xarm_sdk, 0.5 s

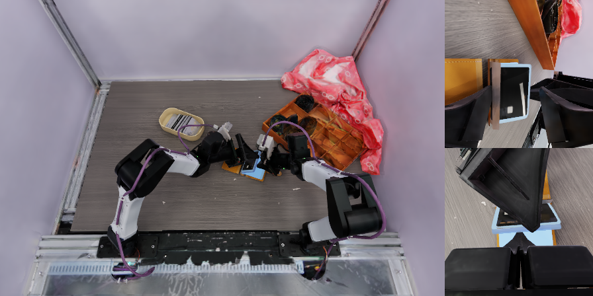R 283 -155 45, 33 77 -54, 92 -40 -1, 0. L 314 -122 47, 38 -84 -39, -16 -48 86, 74. Camera -158 -29 966, 49 1 -87, -1 -100 -2
right.set_servo_cartesian([283.0, -154.7, 45.1, -178.8, -57.0, 65.3])
right.set_gripper_position(0)
left.set_servo_cartesian([314.3, -121.6, 46.9, 114.5, -18.4, 16.1])
left.set_gripper_position(705)

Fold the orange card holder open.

right.set_servo_cartesian([306.3, -116.1, 57.6, -178.8, -57.2, 65.3])
left.set_servo_cartesian([326.8, -66.0, 97.1, 122.3, -23.0, 12.3])
left.set_gripper_position(668)
